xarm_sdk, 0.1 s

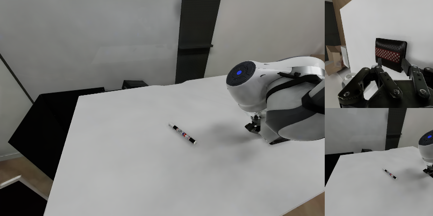R 464 -140 67, -10 -71 -70, 8 69 -72, 50. Camera 284 389 427, 73 -30 -61, -37 -93 2
arm.set_servo_cartesian([464.4, -140.1, 66.6, -134.1, -0.4, 172.6])
arm.set_gripper_position(481)

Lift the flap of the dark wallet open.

arm.set_servo_cartesian([466.7, -139.3, 63.2, -133.7, 0.1, 173.0])
arm.set_gripper_position(479)
